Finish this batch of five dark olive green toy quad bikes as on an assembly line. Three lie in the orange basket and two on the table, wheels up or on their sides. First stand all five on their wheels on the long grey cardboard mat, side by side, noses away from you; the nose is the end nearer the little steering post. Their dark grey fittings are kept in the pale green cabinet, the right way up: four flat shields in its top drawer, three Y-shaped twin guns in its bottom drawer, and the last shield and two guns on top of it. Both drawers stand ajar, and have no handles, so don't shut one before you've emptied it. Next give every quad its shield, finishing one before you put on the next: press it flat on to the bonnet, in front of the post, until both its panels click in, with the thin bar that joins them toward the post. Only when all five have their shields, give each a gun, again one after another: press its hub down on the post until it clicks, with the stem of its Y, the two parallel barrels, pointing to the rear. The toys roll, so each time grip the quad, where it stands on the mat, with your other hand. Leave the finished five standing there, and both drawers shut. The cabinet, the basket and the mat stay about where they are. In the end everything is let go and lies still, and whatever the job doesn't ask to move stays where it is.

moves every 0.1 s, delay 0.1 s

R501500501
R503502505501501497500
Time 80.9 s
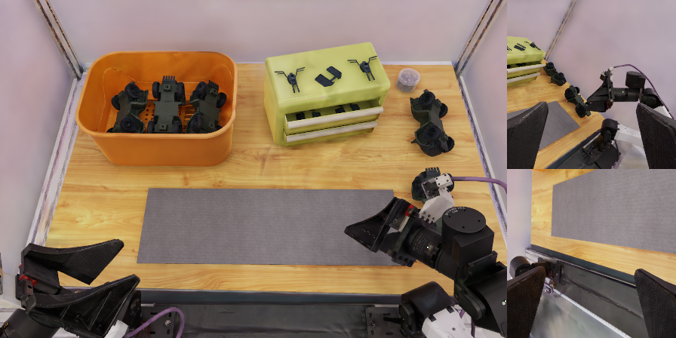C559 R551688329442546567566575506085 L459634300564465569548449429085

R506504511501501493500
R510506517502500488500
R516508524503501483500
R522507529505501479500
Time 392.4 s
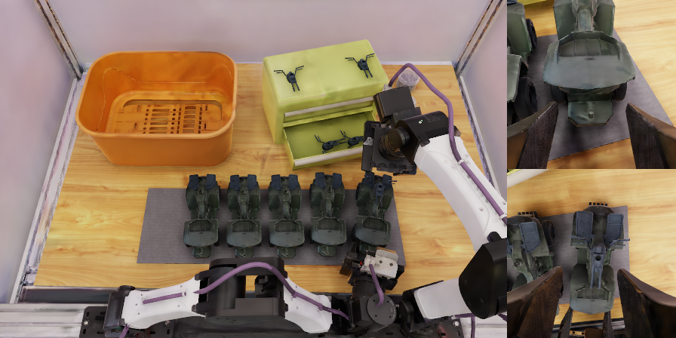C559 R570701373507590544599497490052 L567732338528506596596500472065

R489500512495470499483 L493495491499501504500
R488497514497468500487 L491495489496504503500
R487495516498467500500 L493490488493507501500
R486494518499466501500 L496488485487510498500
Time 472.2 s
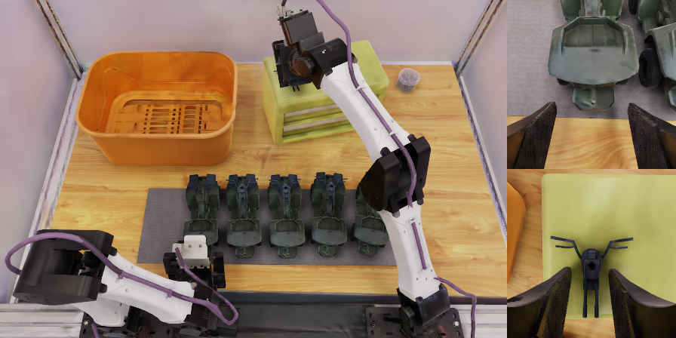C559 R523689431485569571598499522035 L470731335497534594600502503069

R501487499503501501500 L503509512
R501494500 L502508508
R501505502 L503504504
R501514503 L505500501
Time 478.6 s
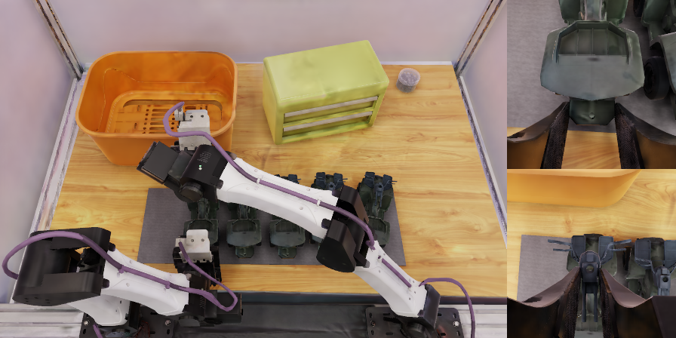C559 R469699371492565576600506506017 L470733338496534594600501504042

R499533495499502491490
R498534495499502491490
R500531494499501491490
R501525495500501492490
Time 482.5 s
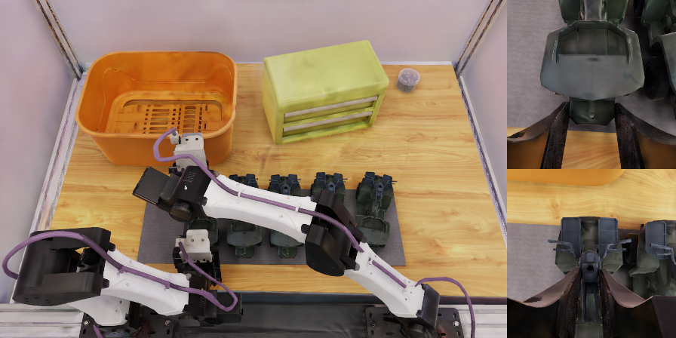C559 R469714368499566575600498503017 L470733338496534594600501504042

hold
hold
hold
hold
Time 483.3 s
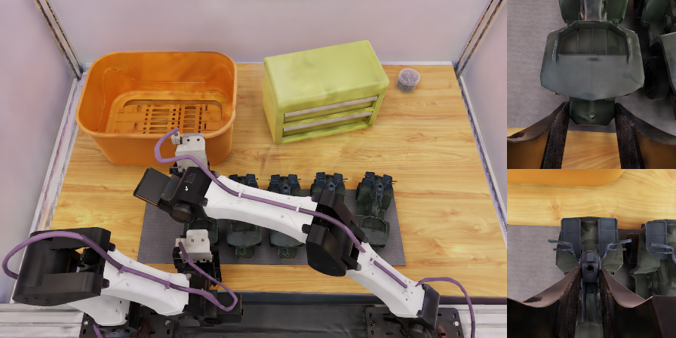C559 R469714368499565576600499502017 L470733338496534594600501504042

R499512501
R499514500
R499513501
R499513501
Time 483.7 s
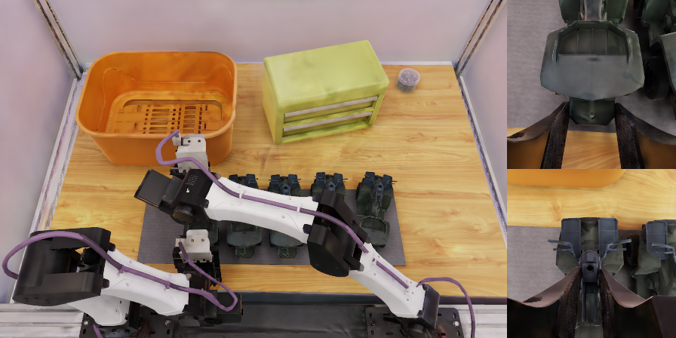C559 R469714368499564577600500502017 L470733338496534594600501504042

R499513500
R499513500497499499490
R499513501497499499490
R499513501497499499490
R499513500497499499490
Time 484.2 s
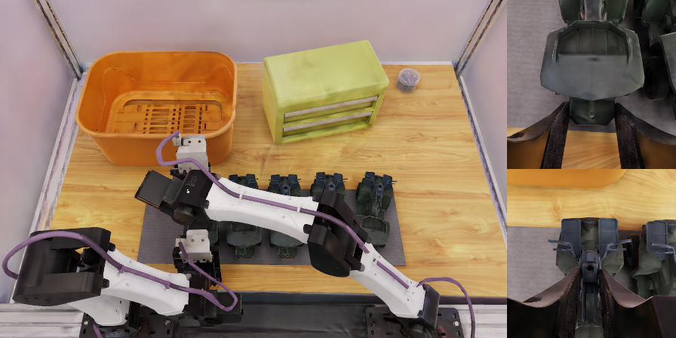C559 R469714368499564577600500502017 L470733338496534594600501504042

R499512500497499499490
R498511499497499499490
R498510499
R498509498
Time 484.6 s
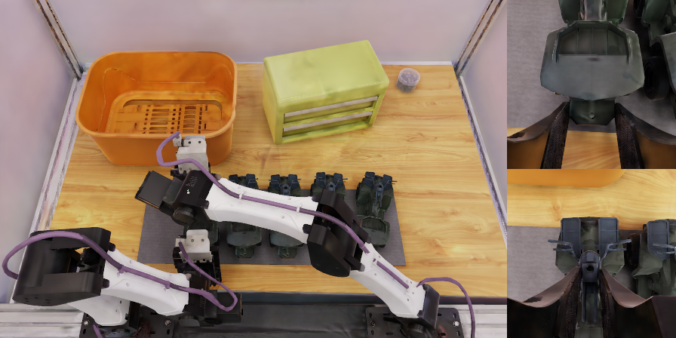C559 R469715368498565576600500502017 L470733338496534594600501504042

R498508499
R499506500
R499506499
R498506499
R498506499
R499506500
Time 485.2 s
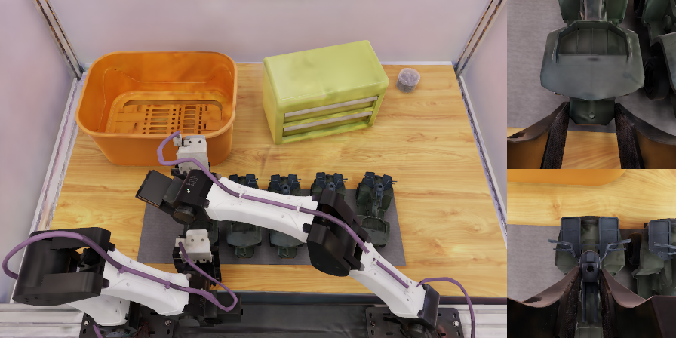C559 R468716368498565576600500502017 L470733338496534594600501504042

R500506499
R500506499
R500506499
R500506499
R500505499
R500505499
R500502499
R500499499
R500500499499500499536
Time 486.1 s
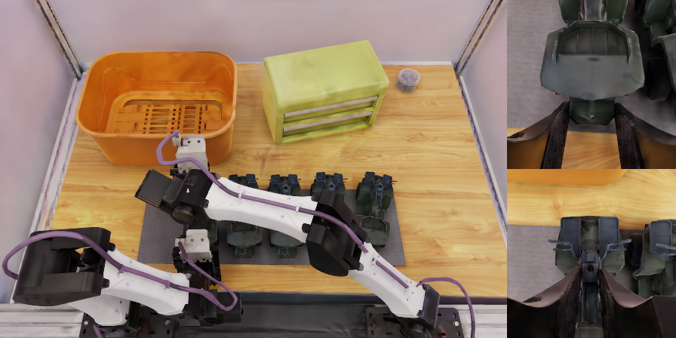C559 R468716368498565576600500503017 L470733339496534594600501504042

R500500499499500499536
R501500499500500500533
R503489501
R504477503504501502500
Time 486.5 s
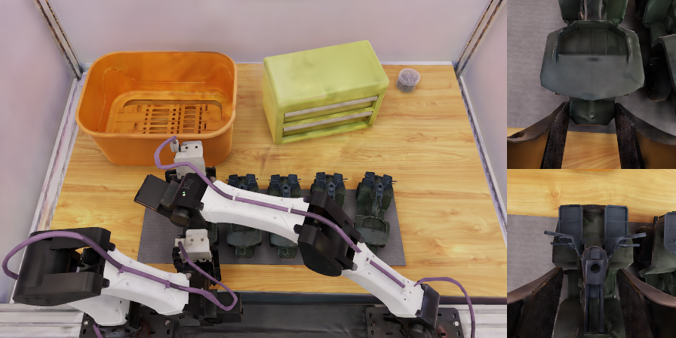C559 R467722367499568573600498504051 L470733339496534594600501504042

R506475503504502502500
R507475503504502501500
R506464503504502502500
R506453503505502503500
R505444503505502504500
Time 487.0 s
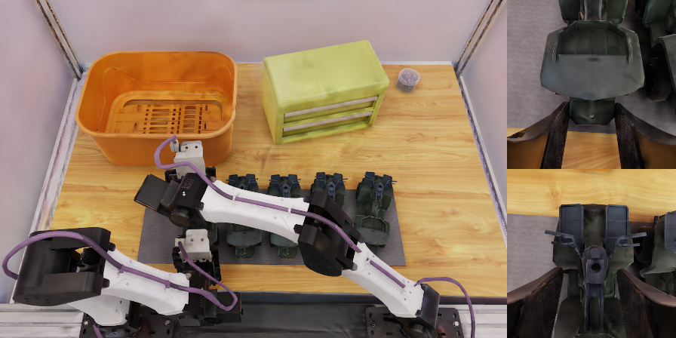C559 R467719367498568573600498504051 L470733339496534594600501504042

R505442503505502504500
R514447501504502502500
R523454499
R537466495500502497500
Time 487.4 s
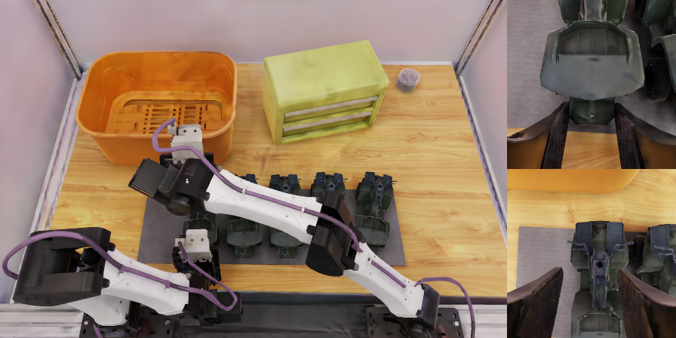C559 R467704368494566575600504504051 L470733339496534594600501504042

R544470493499502497500
R543477493498501497500
R543479495498501498533 L501500500500500500528
R542484495497501499533 L501500500500500500528
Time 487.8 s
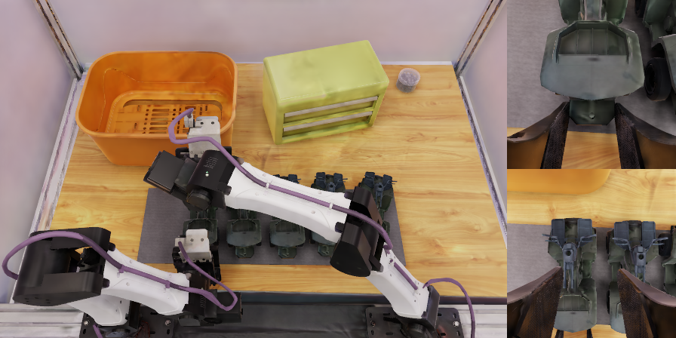C559 R479695365497566575600503502061 L470733339496534594600501504045

R541489493495500498524 L501500500500500500523
R540488492495500499500
R539487492495499500500
R541490491494498498500
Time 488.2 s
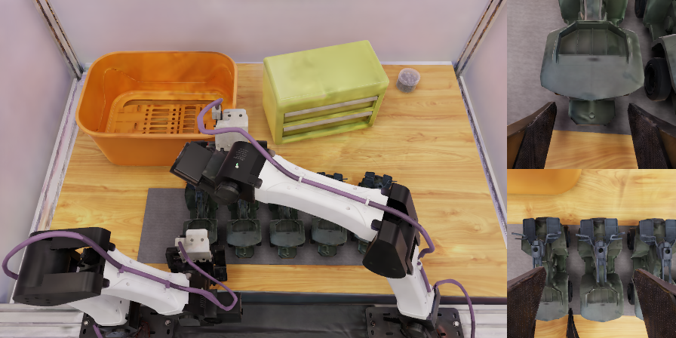C559 R493690364499568573600502499084 L470733339496534594600501504069

R542490490494498498500 L496498497500498500506
R542490490494498497500 L492496494499497501506
R542493489493498496500 L489494491499496501505
R544494488493498495500 L491494489499498503500
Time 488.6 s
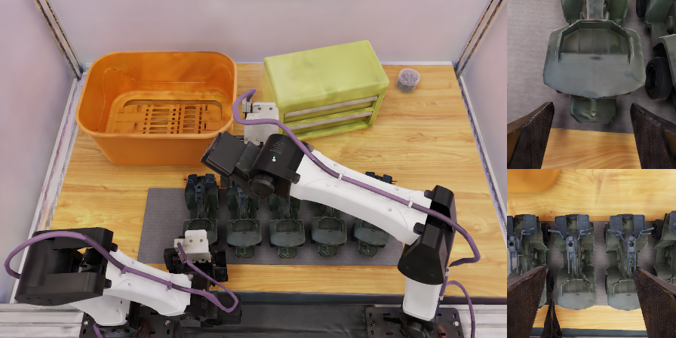C559 R505684362499570571600503498084 L470732338495533594600501505074

R546495488492498495500 L493496488498500505500
R545496487492498494500 L495498488497501506500
R531500490493497495500 L496497486494503507500
R517505492494497495500 L498496484491505508500
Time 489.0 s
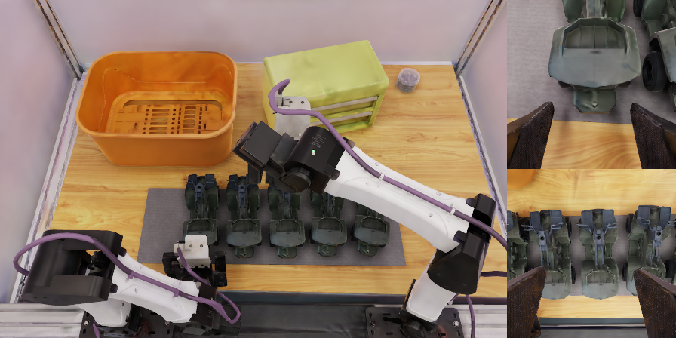C559 R518679360500572569600503497084 L470730335497532595600504502074

R506511493495496495500 L499492483488507507500
R502513495495497495500 L500486483486508504500
R502512496496497495500 L503481485486508503500
R501510496496497496500 L504481487487507504500
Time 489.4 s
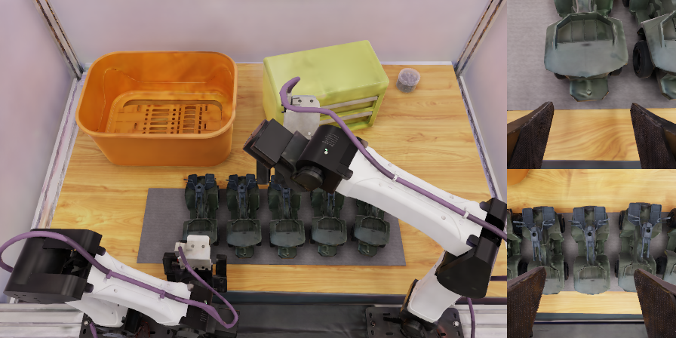C559 R519680359500574568600502498084 L472726331504540591600502495074

R501509497497498496500 L502487489490505506500
R501508498497499497500 L502492491492504506500
R500506499 L501495493494503505500
R500505500 L503494493494502503500
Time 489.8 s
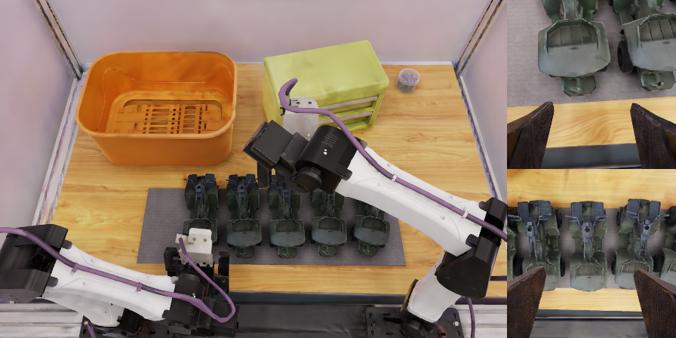C559 R520681358500575566600500500084 L474722329507545589600503491074

R499504501 L504493494495502501500
R499503501 L505494494495501500500
R500502501 L504494494495501500500
L505494494495501500500
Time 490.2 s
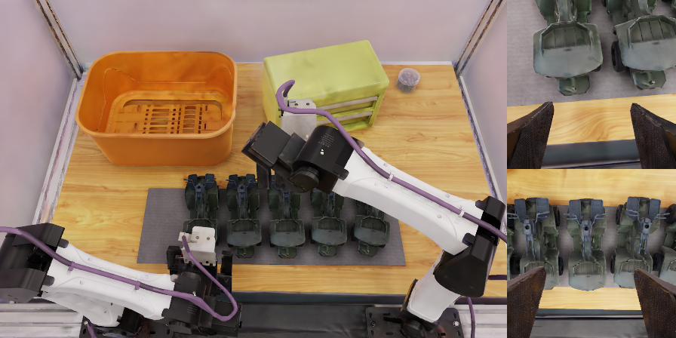C559 R520682358501576565600498500084 L476719329508546588600501490074

L503495494495501500500
L501498495495501501500
L499500495496501502500
L499500496496501502500
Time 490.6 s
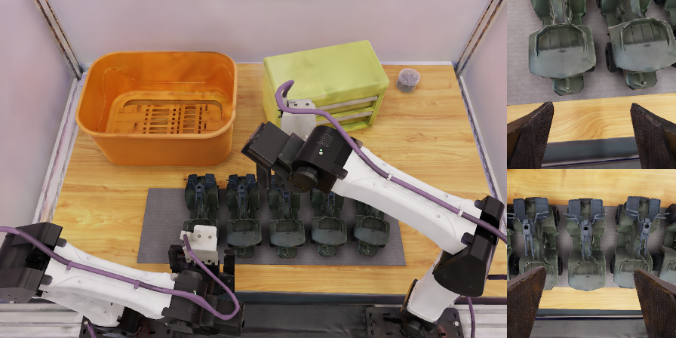C559 R520682358501576565600498500084 L477718328509547588600500490074

L499500496496501501500
L499500496496501501500
R500498501 L499500496496501501500
R500498501 L499500497
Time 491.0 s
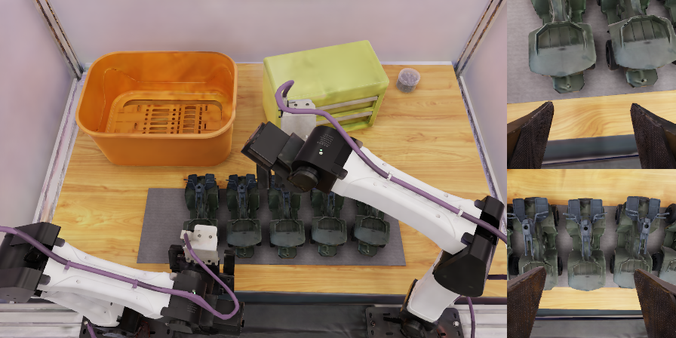C559 R520683358501576565600498500084 L477718328509549587599500489074

R500498500
R499498500
R499498500
hold
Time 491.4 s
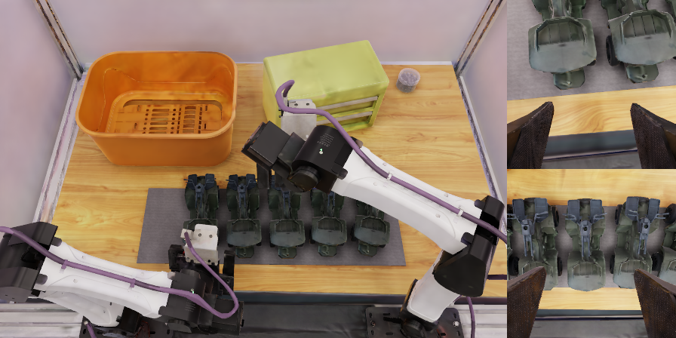C559 R520683359501576565600498500084 L477718327509550586599501489074

R499498500
R499498500
R512504502501499503460
R526511504501499505460
R538516505501499507460
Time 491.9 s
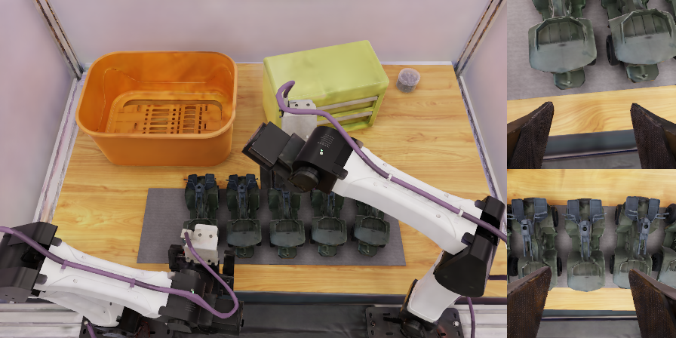C559 R523686358502577564600497499046 L477718327509550586599501489074

R526505506502498508460
R520502507503496510464
R518507507503495509480
R528517505501495508500
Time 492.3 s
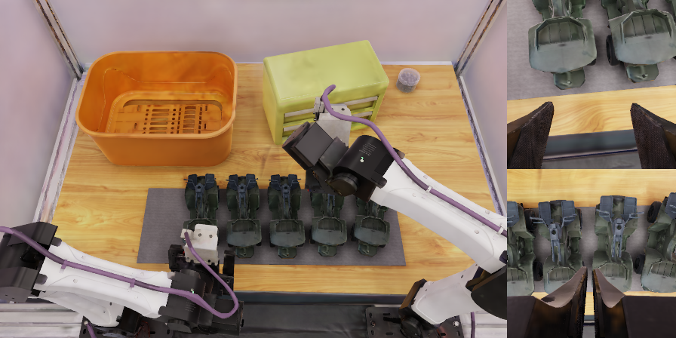C559 R535689359498576565600504498003 L477718327509550586599501489074

R521510505502495507500
R518505506503494509500
R518506506503493509500
R527513506502494509500
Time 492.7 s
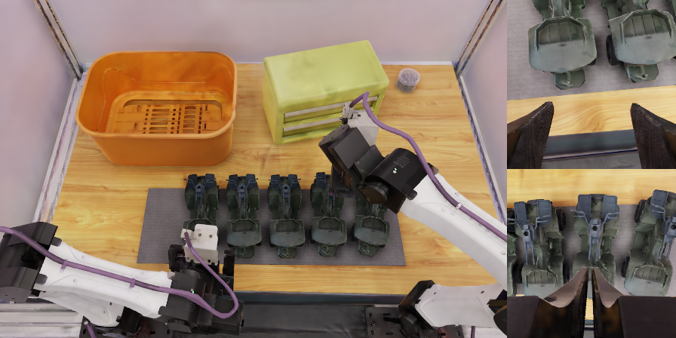C559 R546693360494576565599510497003 L477718327509550586599501489074

R520509505502494507500
R517507505503493507500
R517508506503491508500
R525514506503492508500
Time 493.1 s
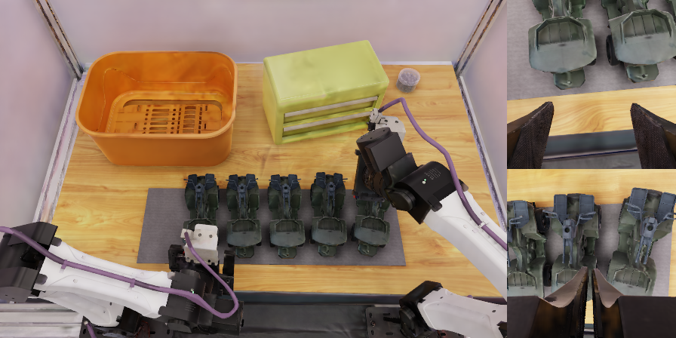C559 R557697360490576564599516496003 L477718327509550586599501489074

R519509506503493507500
R515507508504491507500
R515508510504489508500
R525515510504491509500
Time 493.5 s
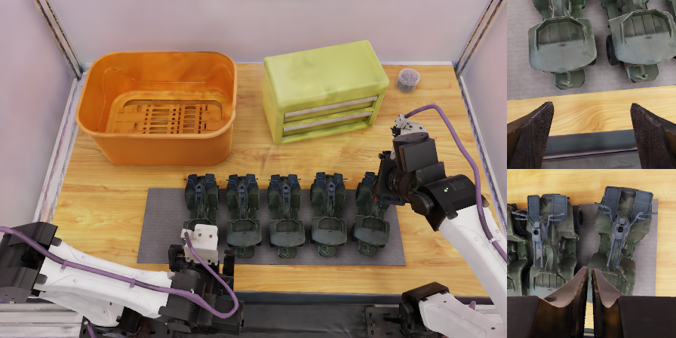C559 R567702360486576564597522495003 L477718327509550586599501489074

R518510508504491507500
R513509510506489507500
R513509514507487507500
R522516516507489508500
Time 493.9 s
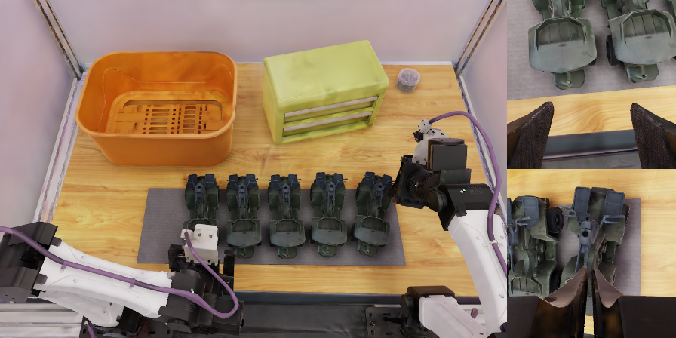C559 R577707361482575564596528494003 L477718327509550586599501489074

R517513514505491506500
R512515516506489507500
R512515519507488507500
R519521521507490508500
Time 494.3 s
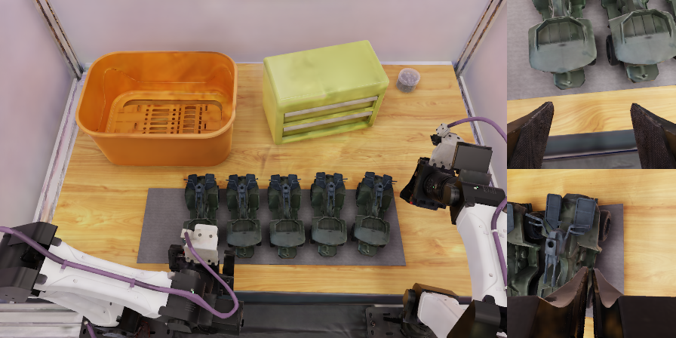C559 R585713364477574563594534495003 L477718327509550586599501489074

R520526521506492507500
R513526522508490506500
R504516519509490505500
R497513516509492503500
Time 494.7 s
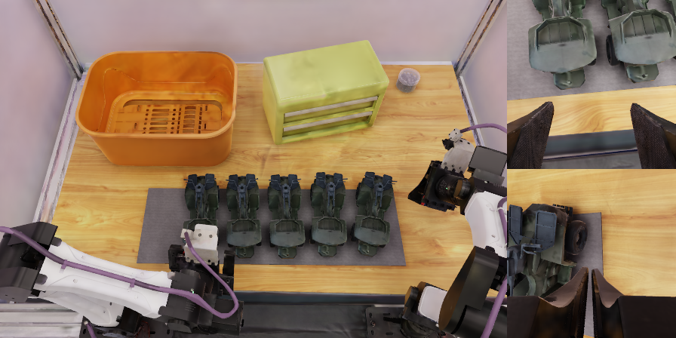C559 R592723367471573562592540495003 L477718327509550586599501489074

R493511513509493502500
R492508510508494501500
R491510508506495502500
R489509508506495502500
